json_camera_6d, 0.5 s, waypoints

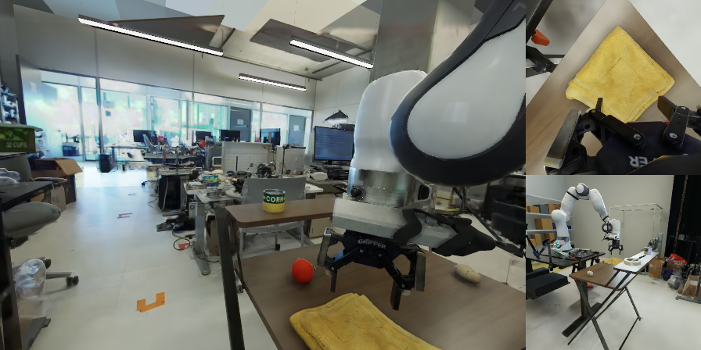R 164 205 352, -6 99 15, -94 -11 33, 89. Camera 329, 6 -99 -16
{"arm": {"position": [0.164, 0.205, 0.352], "rotation": [-0.343, 0.117, -0.932, -0.937, -0.110, 0.331], "gripper": 0.089}}

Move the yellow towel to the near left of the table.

{"arm": {"position": [0.197, 0.119, 0.334], "rotation": [-0.341, 0.129, -0.931, -0.939, -0.106, 0.328], "gripper": 0.089}}
